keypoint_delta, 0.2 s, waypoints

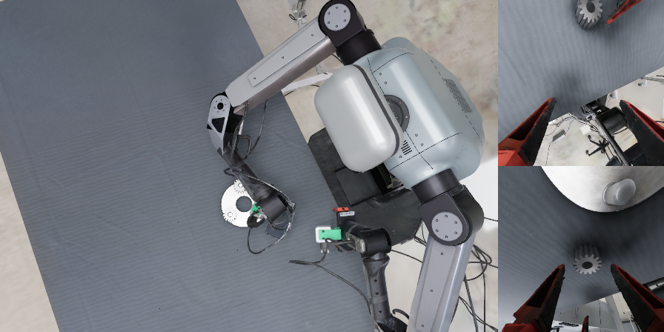R 112 1364 172, 19 98 -7, 38 0 93, 62. L 257 1331 164, -21 93 29, -6 -31 95, 90. Camera 1406, 0 97 25, 100 -1 0

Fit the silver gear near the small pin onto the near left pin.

R500502499499500497502499506
